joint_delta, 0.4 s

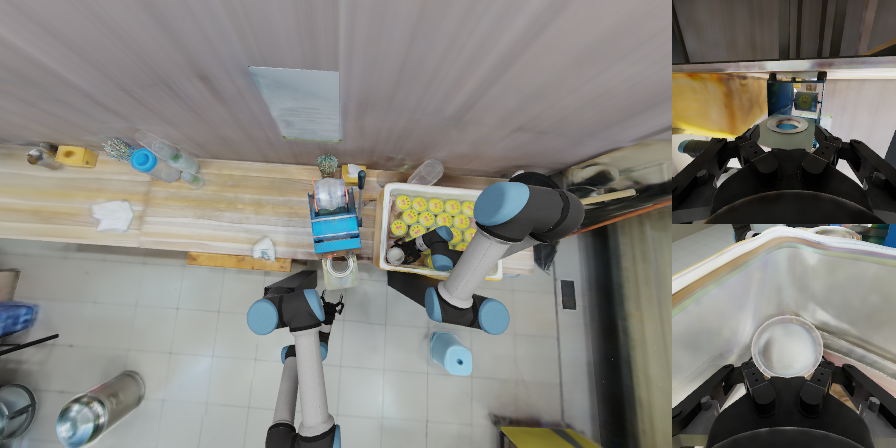R joints -190 -42 151 -171 -60 -137, 214 -178 144, -32 56 -77, 87 49 0, 72. L joints -351 -11 125 -110 -66 -1, 9 163 104, 97 -25 6, 25 97 0, 85. Camera 215 137 1280, 15 1 -99, 0 -100 -1

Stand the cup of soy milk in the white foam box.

R501524494481501501499 L500500500500500500499
